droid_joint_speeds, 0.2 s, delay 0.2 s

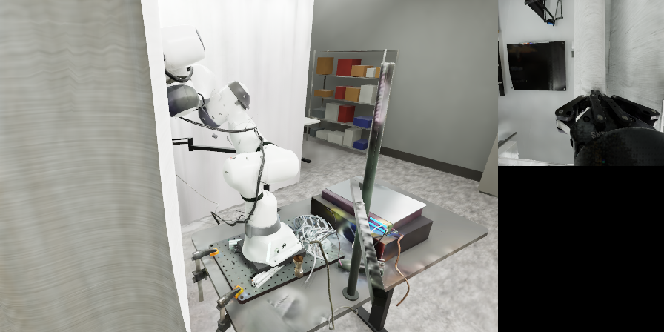R joints 81 -71 -41 -137 -105 124 64, 533 67 685, 98 5 -21, -5 100 1, 6. Camera 404 704 728, -42 -83 -38, -89 45 0

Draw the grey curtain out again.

[-0.14, -0.17, -0.14, 0.08, 0.07, 0.16, -0.33, 1.00]
